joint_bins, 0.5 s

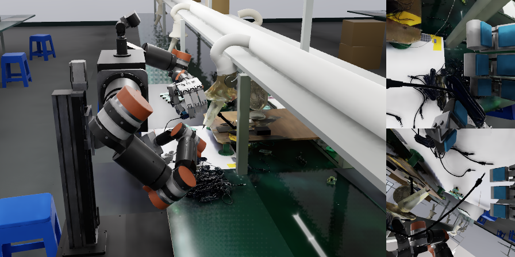R joints 135 -89 15 92 -91 66 -147, 159 -12 88, 72 69 -9, 70 -72 0, 81, tips -100 -52 143, -124 -148 145, -99 -167 142, -71 -184 139. L joints -156 -73 -9 100 -111 -9 -122, 275 25 234, 23 -7 -97, 52 -83 18, 5, tips -99 72 132, -89 99 125, -52 94 101, -26 107 90. Camera 42 -1768 838, 13 93 -34, 99 -14 0

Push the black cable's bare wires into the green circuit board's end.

126 125 126 126 126 126 129 150 128 128 128 128 128 128 128 128 128 128 128 128 135 127 118 128 147 119 114 6 128 128 128 128 128 128 128 128 128 128 128 128
